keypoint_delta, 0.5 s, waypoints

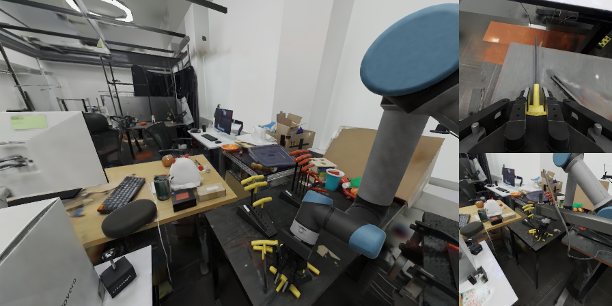R 171 545 283, -40 85 -34, -65 0 76, 20. Camera 568, 0 36 93, 100 -1 0

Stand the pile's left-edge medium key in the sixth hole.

R500497500487501516513501485
